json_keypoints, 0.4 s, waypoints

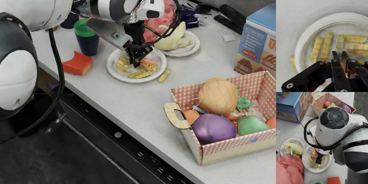R 798 136 34, 14 0 -99, 19 98 3, 11. Camera 154 -315 632, 61 42 -67, 56 -83 0
{"arm": {"points": [780.8, 135.0, 153.0, 794.6, 120.3, 33.6, 800.6, 150.8, 34.6]}}

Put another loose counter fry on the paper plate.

{"arm": {"points": [774.5, 136.9, 150.5, 789.6, 125.2, 31.6, 793.8, 144.7, 31.9]}}
